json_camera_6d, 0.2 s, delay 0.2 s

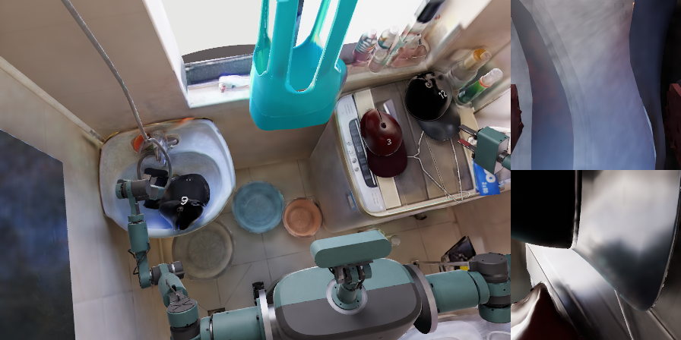R 714 -120 1237, -43 -55 72, 35 64 69, 60. L -416 74 1431, 5 2 100, 98 21 -5, 43. Camera 2127, 0 -24 -97
{"right": {"position": [0.714, -0.120, 1.237], "rotation": [0.835, -0.544, 0.082, 0.346, 0.636, 0.690], "gripper": 0.060}, "left": {"position": [-0.416, 0.074, 1.431], "rotation": [0.210, -0.978, 0.011, 0.977, 0.209, -0.051], "gripper": 0.043}}

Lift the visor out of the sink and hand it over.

{"right": {"position": [0.714, -0.120, 1.237], "rotation": [0.835, -0.544, 0.082, 0.346, 0.636, 0.690], "gripper": 0.060}, "left": {"position": [-0.421, 0.077, 1.428], "rotation": [0.212, -0.977, 0.022, 0.977, 0.211, -0.040], "gripper": 0.000}}
